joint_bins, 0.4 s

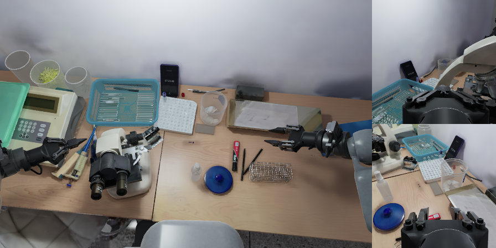R joints -3 -1 -19 93 54 -26 -71, 472 -323 182, 35 70 -62, 90 -44 1, 45. L joints 99 -18 -84 -104 -62 21 65, 413 316 243, 50 -83 -25, -86 -52 0, 0. Camera 65 -24 1069, 45 0 -89, 2 -100 1

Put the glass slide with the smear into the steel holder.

132 157 129 123 108 126 117 128 141 130 124 131 129 111 155 0
